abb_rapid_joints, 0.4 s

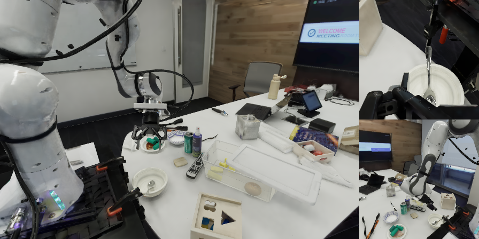R joints 27 28 0 -130 -25 110 -13, 324 63 201, -41 -65 -63, -85 53 0, 88. Camera 124 -517 628, 47 77 -43, 85 -52 -1
MoveAbsJ [27.3,28.4,-0.4,-130.5,-24.6,110.4,-12.8], vmax, fine, tool0;
g_MoveTo 87.8;

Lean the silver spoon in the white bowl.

Stop;
